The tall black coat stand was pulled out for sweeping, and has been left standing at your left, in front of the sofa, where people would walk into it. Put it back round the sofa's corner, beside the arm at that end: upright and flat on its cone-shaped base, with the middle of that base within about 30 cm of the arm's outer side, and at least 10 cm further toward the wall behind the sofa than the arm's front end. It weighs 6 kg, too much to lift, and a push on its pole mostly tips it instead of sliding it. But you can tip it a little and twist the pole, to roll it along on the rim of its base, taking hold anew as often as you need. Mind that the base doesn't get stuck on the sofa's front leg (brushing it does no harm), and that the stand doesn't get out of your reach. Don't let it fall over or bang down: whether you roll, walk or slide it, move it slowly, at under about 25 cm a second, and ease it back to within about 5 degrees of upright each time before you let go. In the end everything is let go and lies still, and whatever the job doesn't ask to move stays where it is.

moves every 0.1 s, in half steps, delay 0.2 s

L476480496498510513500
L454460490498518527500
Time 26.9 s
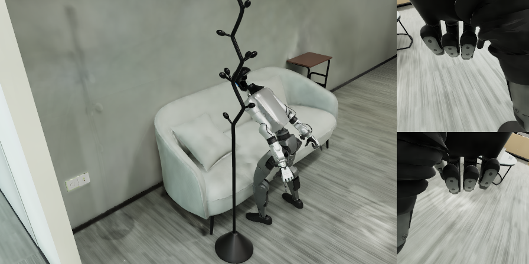C530 R697840767487599510414483549091e642773787 L613836667464593507554527421093e595762709

L427454495500526539500
L416458497500528542500
L420450495497528542500
L426446493496528540500
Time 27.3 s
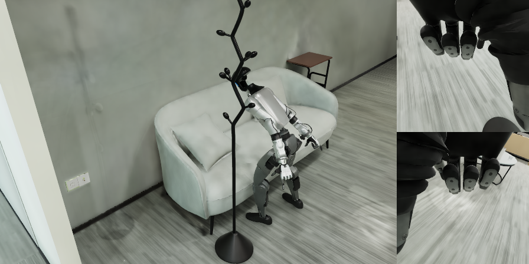C530 R697840767487599510414483549091e642773787 L607828665453588510542532415093e602753707

L425442491495528543500
L427438490494528541500
L428434489494528541500
L430432488494528541500
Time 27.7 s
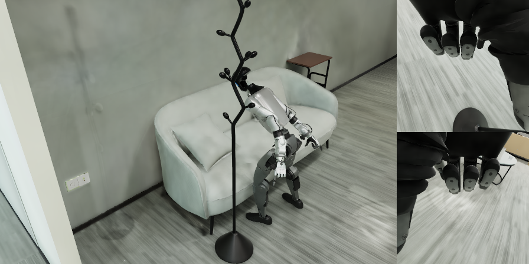C530 R697840767487599510414483549091e642773787 L595819665436574518520539410093e605748707

L431430490492526542500
L433428489492524542500
L431428495492526542500
L435426492491524543500
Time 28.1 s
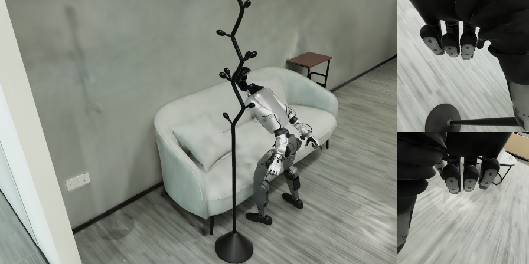C530 R697840767487599510414483549091e642773787 L584808665424559529496540408093e606747707

L432424496491526543500
L432422496491526543500
L433422498491526543500
L434422500492524545500
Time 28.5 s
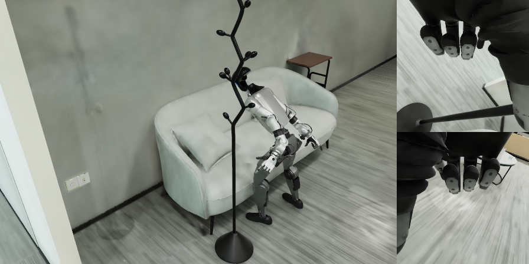C530 R697840767487599510414483549091e642773787 L574797667418541540473535410093e604749706

L437420503492524545500
L439418507490524546500
L439418511490526546500
L439418515492526545500
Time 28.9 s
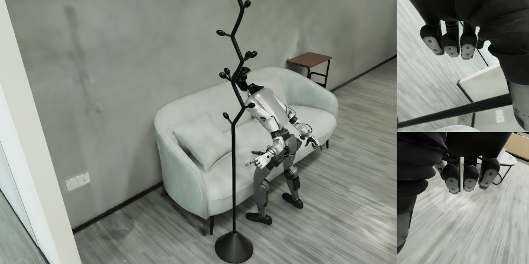C530 R697840767487599510414483549091e642773787 L564786668418522552453525415093e602750705

L441416519492526545500
L442418523492528545500
L459440513493518532500
L477464504495508519500
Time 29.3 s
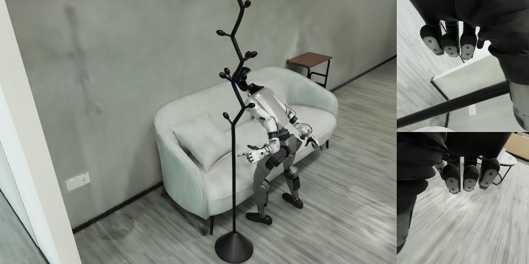C530 R697840767487599510414483549091e642773787 L556774672423505564437510423093e600751704

L491480501496502509500
L495482499495502508500
L495484496495500508500
L495484496495500508500
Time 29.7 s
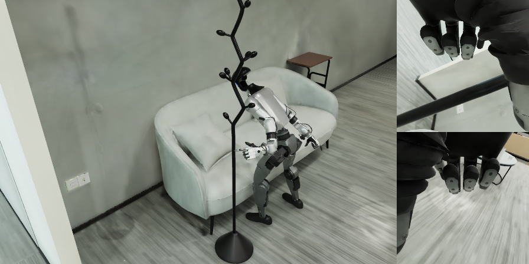C530 R697840767487599510414483549091e642773787 L553770674427500568432504427093e599751703

L496488498497500507500
L496494500
L496496500
L498498501
